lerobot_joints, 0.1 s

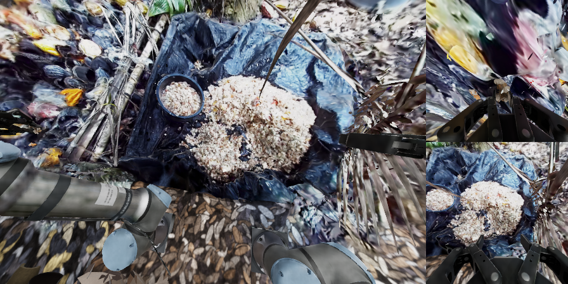R joints -72 -52 -111 -77 82 17, 370 -340 534, 50 1 -87, -2 -100 -3, 88. L joints -20 -113 -72 -84 84 15, 378 851 364, 11 -1 -99, 81 -58 10, 31. Camera 228 -40 803, 36 11 -93, 13 -99 -7
{"right_j1.pos": -72.4, "right_j2.pos": -52.4, "right_j3.pos": -111.3, "right_j4.pos": -77.4, "right_j5.pos": 82.3, "right_j6.pos": 16.7, "right_grip.pos": 100, "left_j1.pos": -19.6, "left_j2.pos": -113.3, "left_j3.pos": -71.7, "left_j4.pos": -83.6, "left_j5.pos": 83.8, "left_j6.pos": 15.2, "left_grip.pos": 35}

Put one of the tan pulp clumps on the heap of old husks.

{"right_j1.pos": -72.4, "right_j2.pos": -52.4, "right_j3.pos": -111.3, "right_j4.pos": -77.4, "right_j5.pos": 82.3, "right_j6.pos": 16.7, "right_grip.pos": 100, "left_j1.pos": -19.6, "left_j2.pos": -113.3, "left_j3.pos": -71.7, "left_j4.pos": -83.5, "left_j5.pos": 83.7, "left_j6.pos": 15.2, "left_grip.pos": 6}
